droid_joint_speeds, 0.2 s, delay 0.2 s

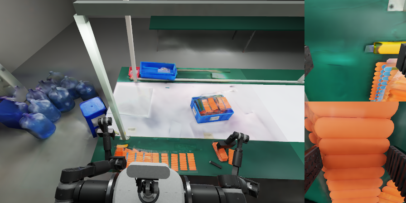R joints -84 51 115 -92 35 113 -26, 440 -666 43, 0 -1 -100, 12 -99 0, 64. L joints -114 -108 86 -106 21 129 9, 472 419 118, -3 -2 -100, 1 -100 2, 80. Camera -81 -24 1310, 66 3 -75, 4 -100 -1

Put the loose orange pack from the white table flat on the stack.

[-0.01, 0.01, 0.02, 0.00, 0.01, -0.01, 0.01, 0.63, 0.00, 0.00, 0.00, 0.00, 0.00, 0.00, 0.00, 0.00]
